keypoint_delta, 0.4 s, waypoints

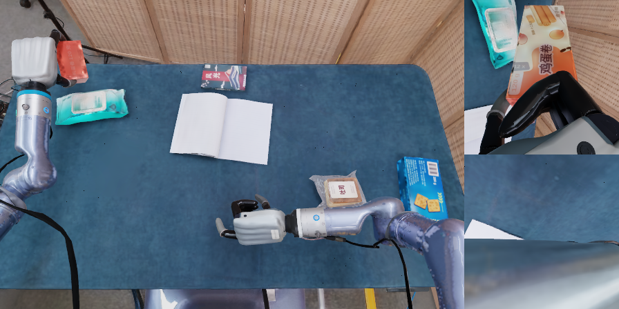R 23 701 144, -26 87 42, -86 -1 -52, 97, tips -34 68 137, -44 151 145, -40 75 88, -58 70 83, -71 71 70. L -389 573 469, 19 79 59, -11 -58 81, 81, tips 5 79 134, 18 150 147, 25 77 92, 37 78 76, 51 81 63. Camera 833, 1 93 38, 100 -1 0

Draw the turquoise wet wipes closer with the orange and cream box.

R500500500505500503494500496t500500500i500500500 L490500509506526463501472536t500500500i500500500
